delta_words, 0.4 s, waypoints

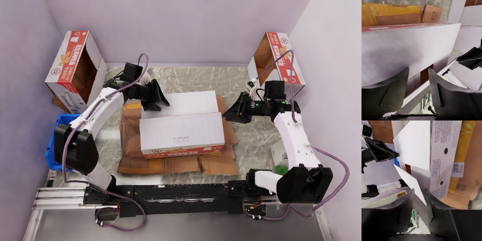R 212 710 444, -74 56 38, 62 79 4, 30. L -51 735 503, 64 70 32, 74 -68 3, 50. Camera 943, 3 86 50, 100 -4 0

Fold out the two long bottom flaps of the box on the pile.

R left 11 down 1 near 3 tipaway 1 close 1 L right 1 down 14 near 1 tipnear 1 ccw 1 tipleft 1 close 1
